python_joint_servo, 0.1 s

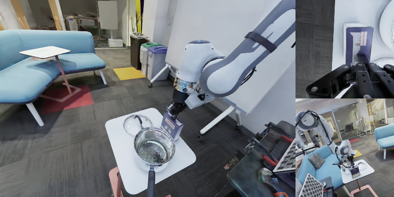R joints 23 36 5 -123 -7 158 32, 488 268 140, 0 0 -100, -2 100 0, 0. Camera 222 643 537, 66 -49 -57, -53 -84 11
arm.servo_j([0.397, 0.622, 0.093, -2.148, -0.116, 2.762, 0.550])
arm.gripper.move(0.000)

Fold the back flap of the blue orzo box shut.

arm.servo_j([0.397, 0.622, 0.093, -2.147, -0.117, 2.762, 0.552])
arm.gripper.move(0.040)
